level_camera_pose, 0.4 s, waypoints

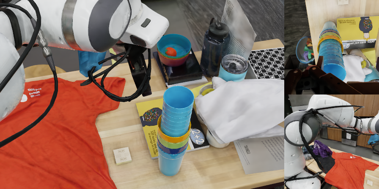R 4 599 555, 22 97 7, -16 -3 99, 87. Camera 983, 0 76 65, 100 0 0
R501650389522597507484497599087

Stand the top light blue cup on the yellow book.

R517653386521598503482500598088
